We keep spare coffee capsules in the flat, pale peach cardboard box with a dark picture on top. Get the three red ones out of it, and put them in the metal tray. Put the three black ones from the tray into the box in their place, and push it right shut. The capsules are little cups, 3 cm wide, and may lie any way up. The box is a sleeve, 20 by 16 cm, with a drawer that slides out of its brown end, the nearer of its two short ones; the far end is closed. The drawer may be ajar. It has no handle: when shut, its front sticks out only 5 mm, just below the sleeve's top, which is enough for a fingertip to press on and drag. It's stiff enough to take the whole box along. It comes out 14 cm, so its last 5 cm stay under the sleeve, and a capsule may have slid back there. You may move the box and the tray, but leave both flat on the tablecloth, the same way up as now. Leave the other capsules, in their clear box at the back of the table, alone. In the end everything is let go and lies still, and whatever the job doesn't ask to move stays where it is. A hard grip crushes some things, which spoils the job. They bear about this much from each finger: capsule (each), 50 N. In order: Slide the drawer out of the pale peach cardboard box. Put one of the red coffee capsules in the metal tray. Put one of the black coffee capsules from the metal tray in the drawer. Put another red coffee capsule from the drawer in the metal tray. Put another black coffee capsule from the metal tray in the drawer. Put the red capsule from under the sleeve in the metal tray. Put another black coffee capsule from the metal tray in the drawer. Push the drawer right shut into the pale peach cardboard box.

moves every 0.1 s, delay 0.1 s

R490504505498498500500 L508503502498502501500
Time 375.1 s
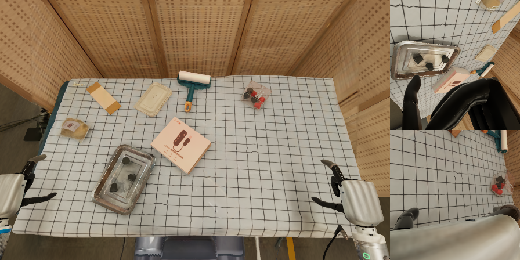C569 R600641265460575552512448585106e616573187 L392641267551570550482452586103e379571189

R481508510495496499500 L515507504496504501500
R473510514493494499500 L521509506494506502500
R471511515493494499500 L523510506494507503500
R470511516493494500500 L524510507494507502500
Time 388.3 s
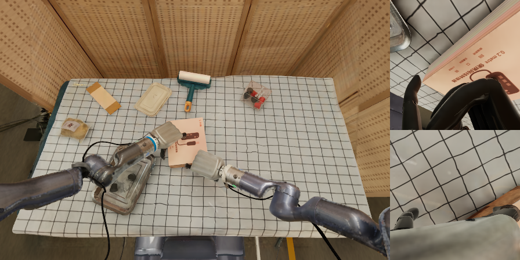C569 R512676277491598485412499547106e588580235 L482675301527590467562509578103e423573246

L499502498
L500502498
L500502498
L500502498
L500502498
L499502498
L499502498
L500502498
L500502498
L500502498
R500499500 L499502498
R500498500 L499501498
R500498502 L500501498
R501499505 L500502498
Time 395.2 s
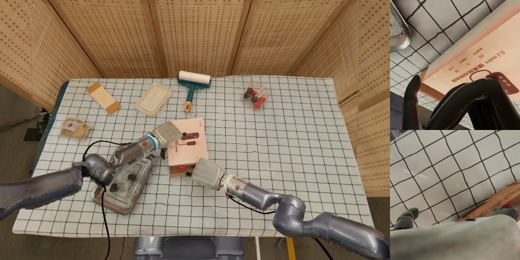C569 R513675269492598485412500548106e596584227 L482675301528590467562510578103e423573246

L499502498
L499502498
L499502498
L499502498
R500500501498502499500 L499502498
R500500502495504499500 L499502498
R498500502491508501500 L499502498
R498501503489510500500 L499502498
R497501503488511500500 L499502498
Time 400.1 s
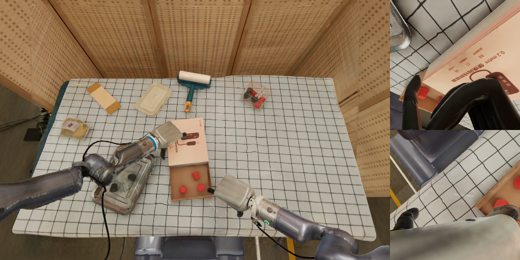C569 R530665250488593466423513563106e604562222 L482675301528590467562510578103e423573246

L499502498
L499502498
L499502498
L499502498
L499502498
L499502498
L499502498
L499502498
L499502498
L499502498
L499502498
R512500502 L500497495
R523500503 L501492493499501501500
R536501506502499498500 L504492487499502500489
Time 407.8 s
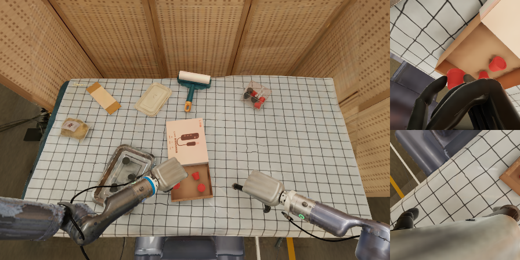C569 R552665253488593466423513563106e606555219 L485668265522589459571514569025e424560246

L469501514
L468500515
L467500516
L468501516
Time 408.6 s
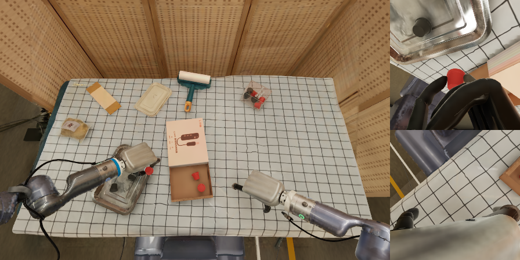C569 R552665253488593466423513563106e606555219 L459668278523588459570514570025e406559238

L468503515
L474513511
L482521507
L489518502
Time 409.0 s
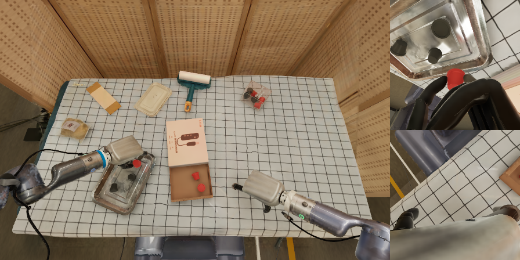C569 R552665253488593466423513563106e606555219 L447671284522589460571514569025e406561238

L495516501
L499517500
L500518497
L500514498
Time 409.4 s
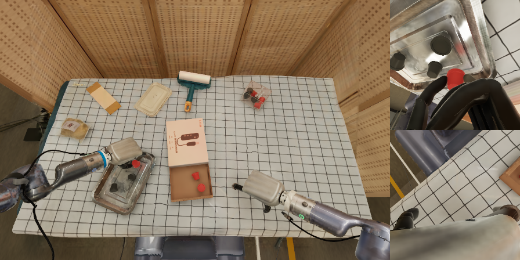C569 R552665253488593466423513563106e606555219 L445678285521589460571514569025e407568238

L500510499
L500508499
L500508498
L500509498
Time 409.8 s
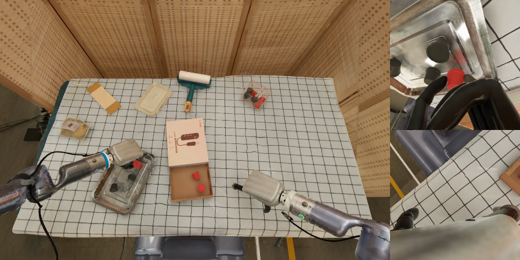C569 R552665253488593466423513563106e606555219 L444682285521589460571514569025e408572238

L501509498
L501508498
L500505498499500500522
L500502499499500500522
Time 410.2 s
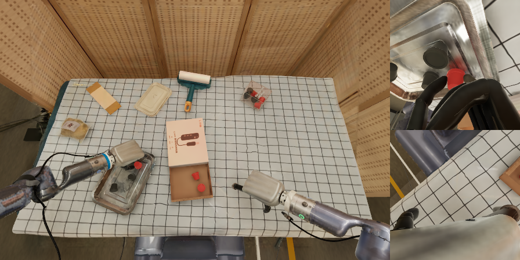C569 R552665253488593466423513563106e606555219 L444684285521589459571515569026e408575238

L501501499500500500512
L502501499500500500505
hold
hold
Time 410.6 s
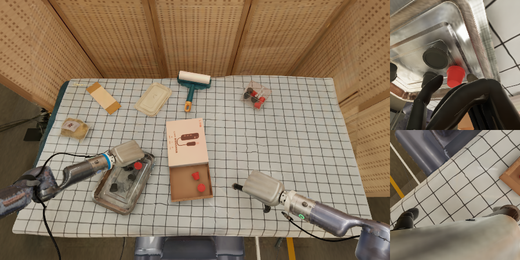C569 R552665253488593466423513563106e606555219 L445685285521589459571515569036e408575238

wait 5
L500492500
L499483499
L497481498502500498505
L495485494503500496505
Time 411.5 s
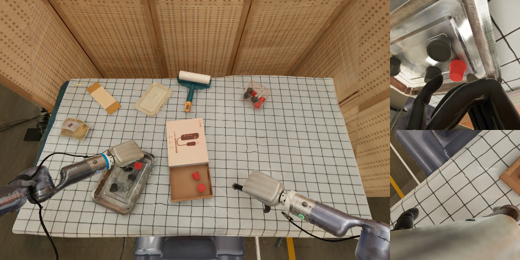C569 R552665253488593466423513563106e606555219 L445681284522589459571514569036e407572238

L493492486503500495507
L493495484503501495507
L494497484502500496505
L494497488502500497500
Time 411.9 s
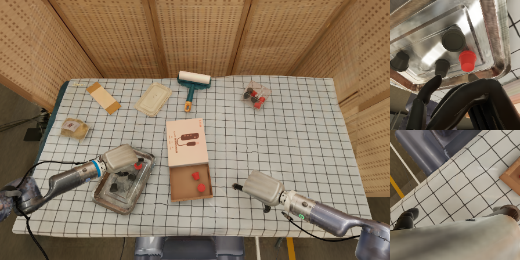C569 R552665253488593466423513563106e606555219 L443678279527589462572507569040e402571234

L496498493
L497499495501500498506
L497499494501501498506
L496500493502501498500
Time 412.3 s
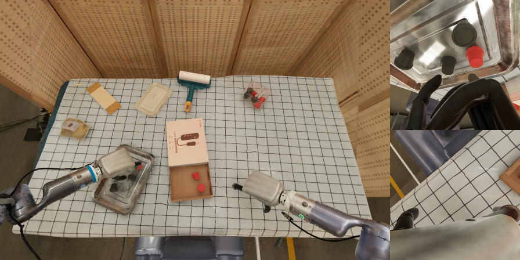C569 R552665253488593466423513563106e606555219 L441677275530588464572503569041e399572232

L497500492
L498500492
L499499494501500498500
L498499498
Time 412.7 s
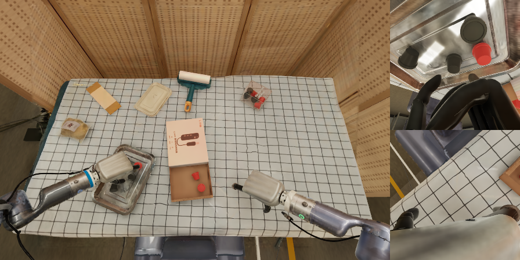C569 R552665253488593466423513563106e606555219 L441678273532588465573501569041e398573230

hold
hold
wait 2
L500508499
L500516499
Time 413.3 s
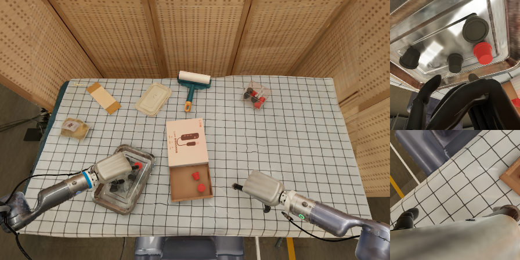C569 R552665253488593466423513563106e606555219 L440678272532588466573500569041e397574229

L500520498
L500519499
L501511498499501500465
L501504498499501500465
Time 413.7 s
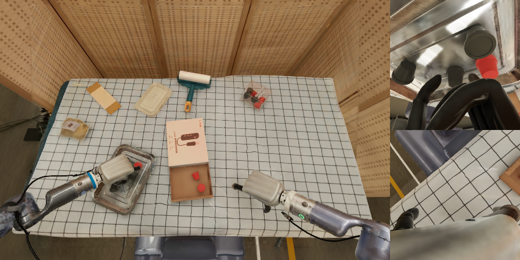C569 R552665253488593466423513563106e606555219 L440685272532588466573500569035e399581228

L500500500500500501485
L500500500500500500489
L500499501500500500489
L500500501500500500489
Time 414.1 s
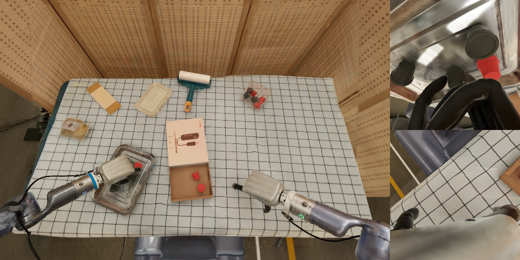C569 R552665253488593466423513563106e606555219 L440685272532588465573500568025e399581229

L500491499
L499482500
L499478502
L499479503
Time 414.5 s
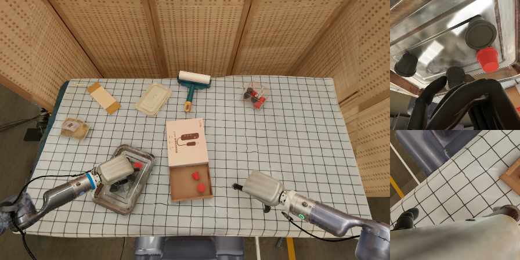C569 R552665253488593466423513563106e606555219 L440681271532588465573500568025e398577229

L499488502
L498496502
hold
hold
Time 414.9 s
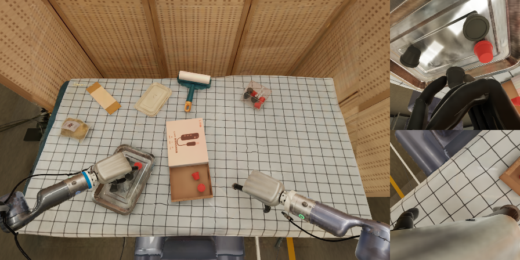C569 R552665253488593466423513563106e606555219 L440677272532588465573500568025e397572229

L499489501
L500479501
L503479502501498501490
L507484501501495501490
L520490499500491500490
